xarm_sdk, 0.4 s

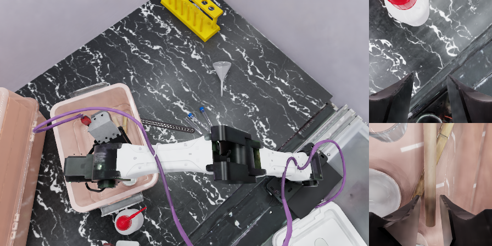R 376 32 42, 53 -29 -79, -27 -95 17, 27. L 119 187 134, 41 -40 -82, -69 -72 0, 48. Camera 152 6 776, 23 -20 -95, -66 -76 1
right.set_servo_cartesian([376.0, 31.7, 41.6, 168.2, -35.8, -8.8])
right.set_gripper_position(250)
left.set_servo_cartesian([118.7, 187.3, 133.7, -179.8, -35.0, -44.1])
left.set_gripper_position(442)

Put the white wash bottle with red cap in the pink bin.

right.set_servo_cartesian([394.0, 34.0, 83.3, 171.4, -35.0, -8.2])
right.set_gripper_position(246)
left.set_servo_cartesian([132.2, 181.6, 163.7, -179.8, -36.3, -44.2])
left.set_gripper_position(544)
